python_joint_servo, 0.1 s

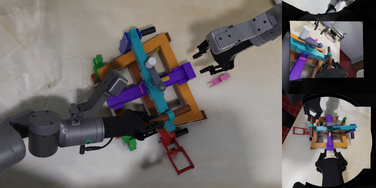R joints 94 36 -107 -75 39 1 69, 438 -78 143, -19 48 -85, 90 44 5, 32. L joints -69 68 114 -116 -97 -2 -27, 296 25 120, 18 -95 -24, -67 -30 68, 17. Camera 178 198 848, 24 -18 -96, 1 -98 18
right.servo_j([1.634, 0.628, -1.871, -1.314, 0.678, 0.023, 1.202])
right.gripper.move(0.032)
left.servo_j([-1.206, 1.189, 1.984, -2.023, -1.697, -0.028, -0.476])
left.gripper.move(0.017)

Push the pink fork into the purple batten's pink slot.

right.servo_j([1.634, 0.656, -1.906, -1.312, 0.620, 0.002, 1.202])
right.gripper.move(0.033)
left.gripper.move(0.004)
